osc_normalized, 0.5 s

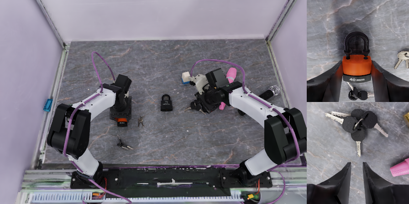R 298 -166 63, 32 30 -90, 67 -75 -1, 19. L 267 207 27, 18 1 -98, 1 -100 -1, 42. Camera -160 37 979, 47 3 -88, 0 -100 -3

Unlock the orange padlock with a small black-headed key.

[0.000, 0.000, 0.000, 0.000, 0.000, 0.000, 0.60, -0.003, 0.001, -0.013, 0.000, 0.000, 0.000, 0.33]
